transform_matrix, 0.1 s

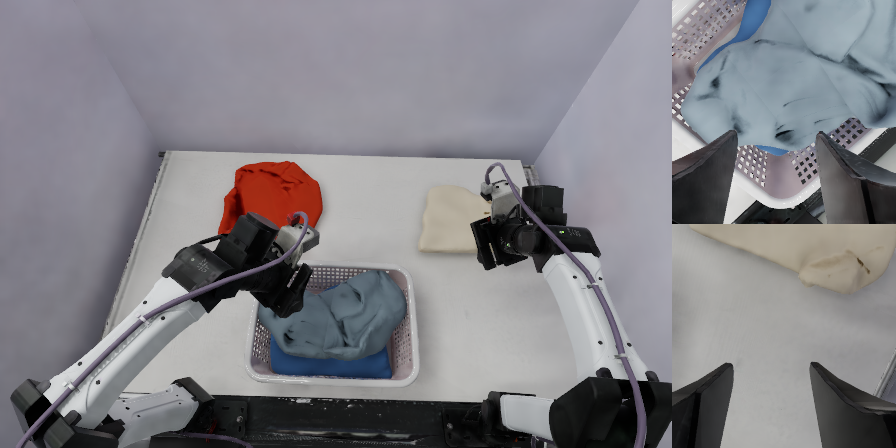R 324 -309 182, 55 11 -83, 35 -93 11, 56. L 201 116 208, 30 -50 -81, -66 -73 20, 57. Camera -89 23 926, 54 1 -84, 3 -100 1
right matrix: 0.758 0.353 0.549 0.324 0.350 -0.930 0.114 -0.309 0.550 0.106 -0.828 0.182; gripper: 0.056
left matrix: 0.687 -0.660 0.303 0.201 -0.477 -0.725 -0.497 0.116 0.548 0.197 -0.813 0.208; gripper: 0.057

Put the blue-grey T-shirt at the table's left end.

right matrix: 0.718 0.104 0.688 0.274 0.091 -0.994 0.055 -0.317 0.690 0.023 -0.724 0.186; gripper: 0.057
left matrix: 0.674 -0.725 0.141 0.188 -0.590 -0.643 -0.489 0.051 0.445 0.246 -0.861 0.202
